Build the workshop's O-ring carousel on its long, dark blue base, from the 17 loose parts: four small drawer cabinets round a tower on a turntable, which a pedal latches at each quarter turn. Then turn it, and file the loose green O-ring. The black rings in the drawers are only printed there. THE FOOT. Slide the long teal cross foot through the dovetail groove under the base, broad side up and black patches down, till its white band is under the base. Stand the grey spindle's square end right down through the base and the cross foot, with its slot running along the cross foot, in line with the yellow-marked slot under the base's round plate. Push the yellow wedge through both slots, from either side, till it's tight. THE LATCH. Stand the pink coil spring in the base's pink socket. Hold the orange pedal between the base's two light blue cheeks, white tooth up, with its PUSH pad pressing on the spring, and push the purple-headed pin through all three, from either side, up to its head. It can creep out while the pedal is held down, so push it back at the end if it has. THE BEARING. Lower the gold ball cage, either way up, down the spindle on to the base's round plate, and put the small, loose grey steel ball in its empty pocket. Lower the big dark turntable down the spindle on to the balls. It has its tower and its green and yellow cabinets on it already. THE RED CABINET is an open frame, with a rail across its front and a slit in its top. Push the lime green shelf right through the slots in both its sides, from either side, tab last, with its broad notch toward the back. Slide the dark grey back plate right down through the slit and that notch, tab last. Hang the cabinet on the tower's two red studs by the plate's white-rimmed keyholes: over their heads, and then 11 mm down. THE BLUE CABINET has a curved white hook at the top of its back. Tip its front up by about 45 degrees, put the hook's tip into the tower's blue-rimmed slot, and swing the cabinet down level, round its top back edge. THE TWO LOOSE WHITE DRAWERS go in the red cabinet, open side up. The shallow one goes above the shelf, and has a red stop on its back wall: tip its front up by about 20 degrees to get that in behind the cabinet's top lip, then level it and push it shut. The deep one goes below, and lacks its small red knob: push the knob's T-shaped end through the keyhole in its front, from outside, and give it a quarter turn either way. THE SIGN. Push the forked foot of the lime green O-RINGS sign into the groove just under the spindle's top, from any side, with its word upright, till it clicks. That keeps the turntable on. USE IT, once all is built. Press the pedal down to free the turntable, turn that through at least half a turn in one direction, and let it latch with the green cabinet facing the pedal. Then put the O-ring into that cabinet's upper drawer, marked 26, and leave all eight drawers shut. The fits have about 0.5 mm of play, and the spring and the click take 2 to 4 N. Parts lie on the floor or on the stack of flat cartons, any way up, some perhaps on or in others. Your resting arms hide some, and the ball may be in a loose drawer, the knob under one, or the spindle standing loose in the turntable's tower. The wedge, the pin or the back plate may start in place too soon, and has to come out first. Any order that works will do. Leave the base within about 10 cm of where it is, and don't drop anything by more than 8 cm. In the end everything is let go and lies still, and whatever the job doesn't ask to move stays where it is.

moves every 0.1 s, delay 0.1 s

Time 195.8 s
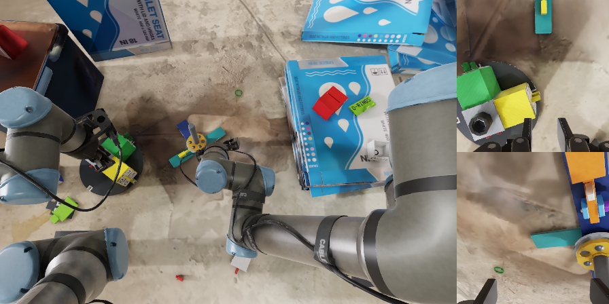C571 R496696328504582557406523473087 L413667302502600501558500418028

R551465498490492485500
R551465498490492485500
R532478499494495491500
R513490500497498496500
hold
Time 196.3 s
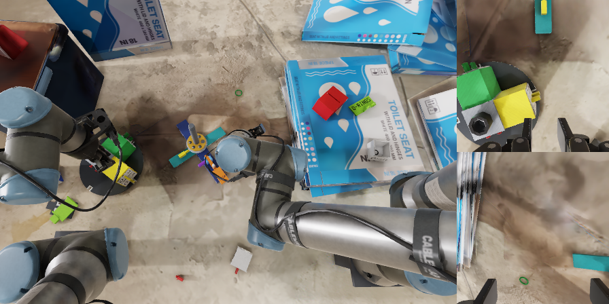C571 R516682327516587547416537460087 L413667302502600501558500418028

hold
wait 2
R502500501
R506500503
R513501507498499498500
R520501511496498497500
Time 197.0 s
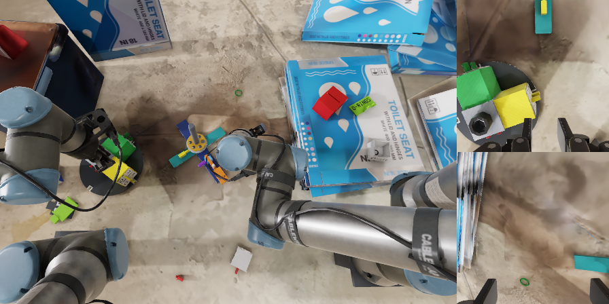C571 R517683328517587546417538459087 L413667302502600501558500418028

R527502514494497496500
R533502516494496496500
R539503518493495495500
R544503519491494495500
R550504519490494495500
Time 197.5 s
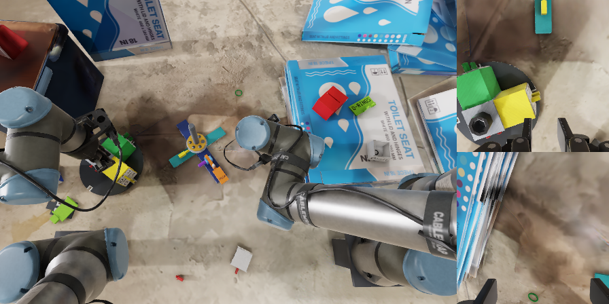C571 R534684336521590538423539449087 L413667302502600501558500418028

R554504518489493496500
R558504517489493496500
R560504515489492497500
R563504512489491497500
R565504508488490499500
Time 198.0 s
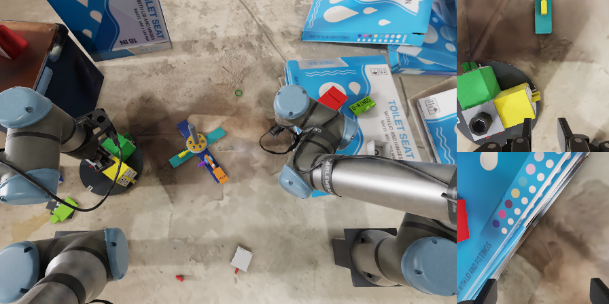C571 R560687344523594524433533434087 L413667302502600501558500418028

R566503505488489500500
R566503502488489501500
R565503498489489502500
R564503495490489503500
R562502491491488505500
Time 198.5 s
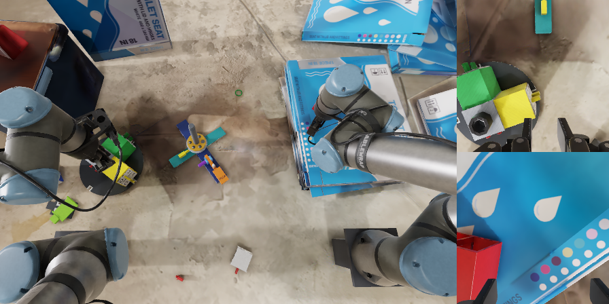C571 R590688344519598509445519418087 L413667302502600501558500418028

R559502489492488505500
R557501486493488506500
R553501484495488506500
R550500482496488507500
R545500481497489507500
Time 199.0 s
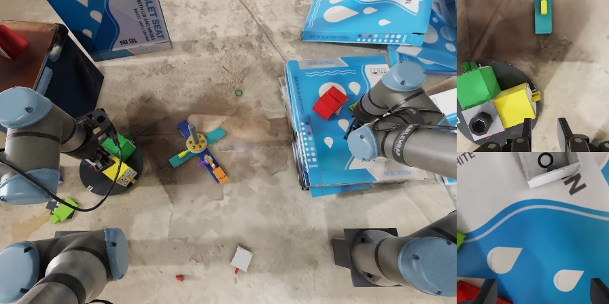C571 R616689338509600502461505408087 L413667302502600501558500418028

R542500480498490506500
R538500480499490506500
R534500480500491506500
R530499482500491506500
R525499483501492505500
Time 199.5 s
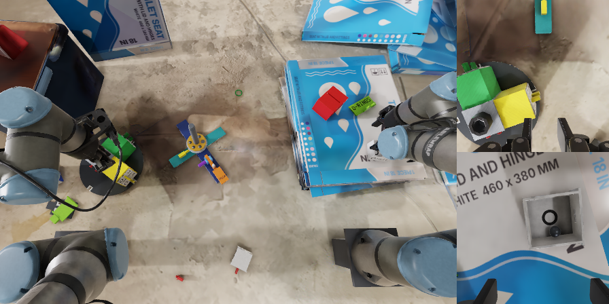C571 R632689330500600500474500403087 L413667302502600501558500418028

R521499485501493504500
R517499486502495503500
R514499489502496503500
R510499492501497502500
R506499496
